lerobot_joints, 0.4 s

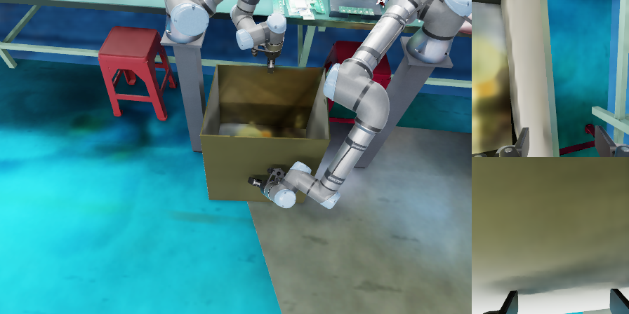R joints 56 -202 -36 -56 51 163, -340 111 240, 62 34 -71, 0 -90 -43, 87. L joints 204 -148 -140 26 108 205, 110 111 578, 34 0 -94, 94 0 34, 67. Camera -1091 153 1555, 56 5 -83, 11 -99 1
{"right_j1.pos": 56.4, "right_j2.pos": -201.6, "right_j3.pos": -36.4, "right_j4.pos": -56.5, "right_j5.pos": 51.4, "right_j6.pos": 163.5, "right_grip.pos": 99, "left_j1.pos": 204.4, "left_j2.pos": -147.6, "left_j3.pos": -139.8, "left_j4.pos": 26.0, "left_j5.pos": 107.9, "left_j6.pos": 205.4, "left_grip.pos": 76}

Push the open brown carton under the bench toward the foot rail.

{"right_j1.pos": 55.8, "right_j2.pos": -201.2, "right_j3.pos": -37.9, "right_j4.pos": -54.8, "right_j5.pos": 51.1, "right_j6.pos": 162.7, "right_grip.pos": 100, "left_j1.pos": 202.0, "left_j2.pos": -142.3, "left_j3.pos": -142.7, "left_j4.pos": 22.8, "left_j5.pos": 108.3, "left_j6.pos": 202.9, "left_grip.pos": 76}
